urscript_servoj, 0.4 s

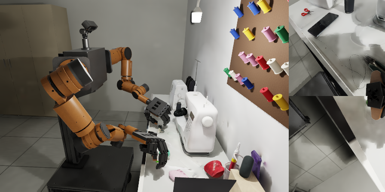R joints 120 -93 12 47 -41 -121 -77, 439 -439 47, 7 -30 -95, -21 93 -31, 71, tips -96 -70 152, -117 -142 154, -94 -162 152, -38 -90 42, -19 -109 34. L joints -100 -111 -79 79 30 -12 -166, 460 3 49, 11 30 -95, 99 -7 10, 53, tips -97 74 149, -105 127 152, -81 145 151, -37 91 43, -19 109 34. Camera 456 -1215 715, -10 93 -34, 99 10 0
servoj([2.0959, -1.6240, 0.2153, 0.8159, -0.7081, -2.1202, -1.3377]) # right
rq_move(135) # right
set_thumb([-0.096, -0.070, 0.152]) # right
set_index([-0.117, -0.142, 0.154]) # right
set_middle([-0.094, -0.162, 0.152]) # right
set_ring([-0.038, -0.090, 0.042]) # right
set_little([-0.019, -0.109, 0.034]) # right
servoj([-1.7416, -1.9448, -1.3805, 1.3810, 0.5286, -0.2122, -2.8906]) # left
rq_move(166) # left
set_thumb([-0.097, 0.074, 0.149]) # left
set_index([-0.105, 0.127, 0.152]) # left
set_middle([-0.081, 0.145, 0.151]) # left
set_ring([-0.037, 0.091, 0.043]) # left
set_little([-0.019, 0.109, 0.034]) # left

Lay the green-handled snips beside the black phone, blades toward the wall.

rq_move(136) # right
set_index([-0.117, -0.142, 0.153]) # right
set_ring([-0.038, -0.091, 0.042]) # right
set_little([-0.019, -0.109, 0.035]) # right
servoj([-1.7403, -1.9456, -1.4104, 1.3151, 0.5328, -0.1404, -2.8900]) # left
rq_move(167) # left
set_index([-0.105, 0.127, 0.153]) # left
